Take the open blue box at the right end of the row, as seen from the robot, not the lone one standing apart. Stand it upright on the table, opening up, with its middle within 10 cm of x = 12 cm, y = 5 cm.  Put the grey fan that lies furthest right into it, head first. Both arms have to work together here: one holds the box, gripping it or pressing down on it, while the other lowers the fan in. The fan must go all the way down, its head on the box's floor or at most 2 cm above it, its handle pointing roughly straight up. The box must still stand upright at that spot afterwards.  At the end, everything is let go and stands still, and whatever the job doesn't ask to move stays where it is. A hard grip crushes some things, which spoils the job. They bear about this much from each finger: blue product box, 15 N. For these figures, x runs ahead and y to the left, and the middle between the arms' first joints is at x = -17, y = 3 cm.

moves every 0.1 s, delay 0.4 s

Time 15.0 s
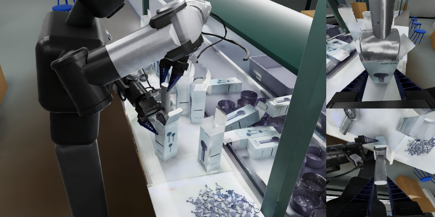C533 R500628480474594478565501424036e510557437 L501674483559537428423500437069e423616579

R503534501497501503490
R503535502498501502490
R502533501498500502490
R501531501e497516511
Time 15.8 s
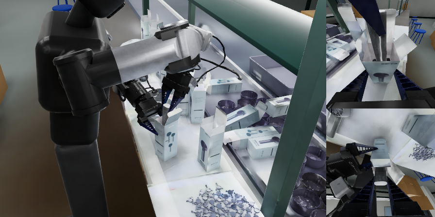C533 R502652481469592474565500424036e510571444 L501675483559537428423500436069e423616579

R500509499
R500506499
R500504499
R500502499
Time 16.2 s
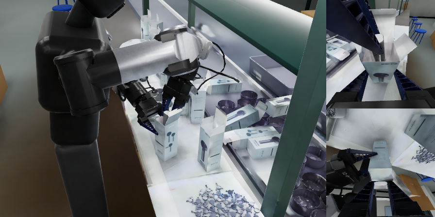C533 R502659482468591474565501424036e509575446 L501675483559537428423500436069e423616579

hold
hold
hold
hold
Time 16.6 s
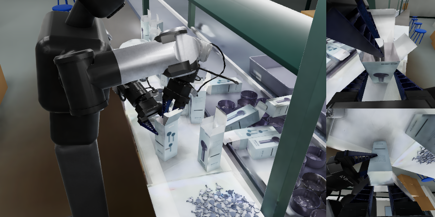C533 R502661481468591474565501424036e509576446 L501675483559537428423500436069e423616579

hold
hold
R500501500500500500514
R500501500500500500506
R500500500500500500505
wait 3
R500488500
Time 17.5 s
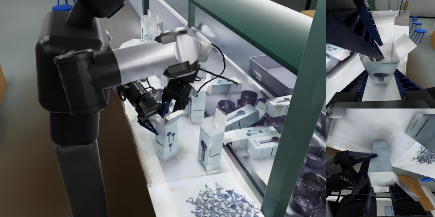C533 R502662481468591474565501424042e509577446 L501675483559537428423500436069e423616579

R500475500
R500457502
R500448502
R500466503
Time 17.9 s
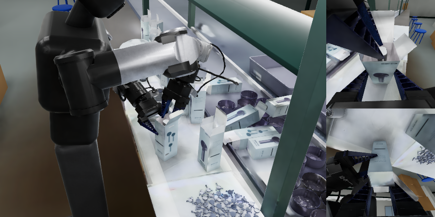C533 R502661481468591473565500424042e509576446 L501675483559537428423500436069e423616579

R500489503
R498500501
hold
hold
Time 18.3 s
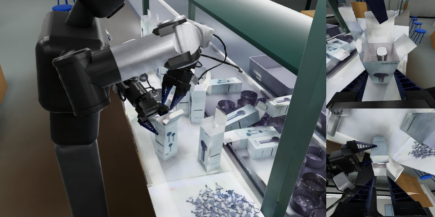C533 R502645481468591473565500424042e509568444 L501675483559537428423500436069e423616579

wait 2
R500494501 L500500500500500500526
R500488500 L500500500500500500526
R501485501 L492494508500500500516
R501485500 L485488516
R501485501 L482485521
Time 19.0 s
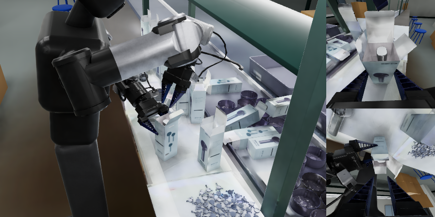C533 R502644481468591473565500424042e509567444 L501675483559537428423500436074e422616579

R501485500 L482484521
R501485501 L486488516
R502485500e496487501 L491492511
R502491501e497490501 L496496505
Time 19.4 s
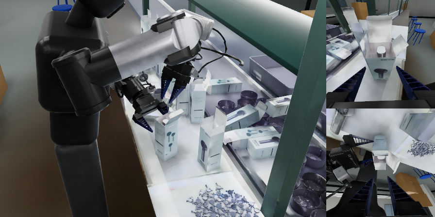C533 R501639481468591473565501424042e509564444 L497672488559537428423500436094e418612581

R503497500 L499499502
hold
hold
hold
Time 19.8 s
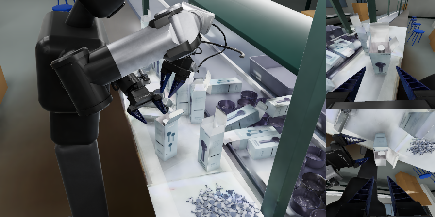C533 R501633481467591473565501424042e508561444 L492667493559537428423500436094e410606584

hold
hold
hold
hold
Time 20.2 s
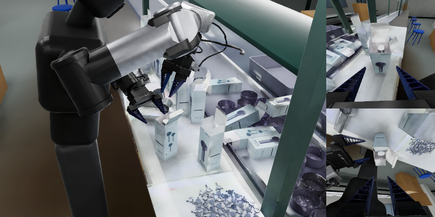C533 R501633481468591473565501424042e508560444 L492667494559537428423500436094e410606584

hold
hold
hold
hold
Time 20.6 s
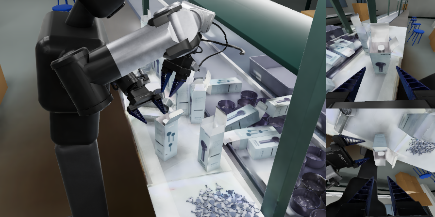C533 R502633481468591474565501424042e508560444 L492667494559537428423500436094e410606584

hold
hold
hold
hold
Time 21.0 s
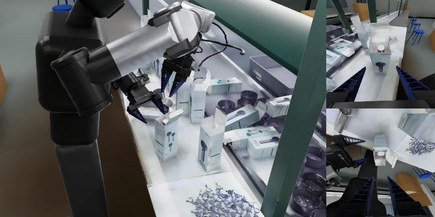C533 R502633481468591474565501424042e508560444 L492667494559537428423500436094e410606584

done
